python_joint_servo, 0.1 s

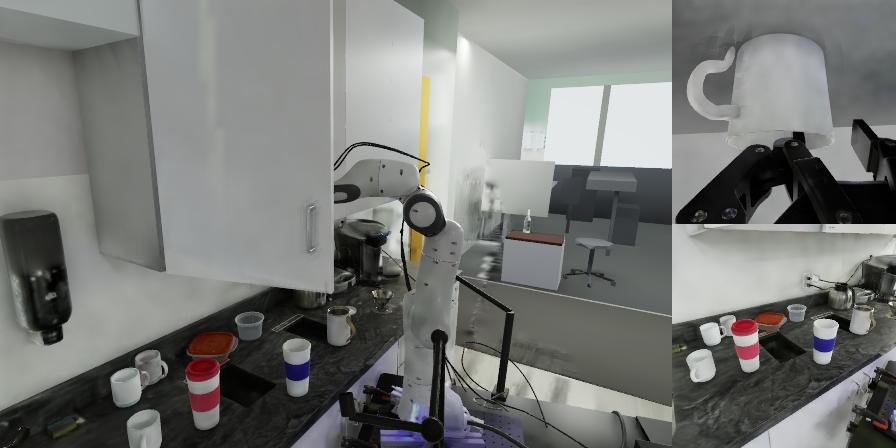R joints 20 -11 -13 -98 -34 131 42, 657 -12 585, 72 -31 -63, 40 92 1, 41. Camera -98 1135 817, 31 -92 -22, -95 -32 0
arm.servo_j([0.348, -0.190, -0.228, -1.717, -0.592, 2.290, 0.732])
arm.gripper.move(0.041)

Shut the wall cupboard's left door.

arm.servo_j([0.359, -0.271, -0.176, -1.701, -0.600, 2.166, 0.732])
